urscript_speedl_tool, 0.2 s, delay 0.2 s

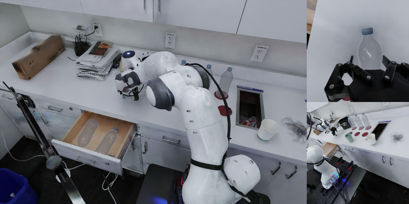R -111 858 939, 3 98 19, -19 -18 96, 87. Camera 893, 0 70 71, 100 0 0

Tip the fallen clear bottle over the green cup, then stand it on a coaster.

speedl(in_tool([0.001, 0.001, -0.003, 0.00, 0.01, 0.01]), a=5)
rq_move(1)
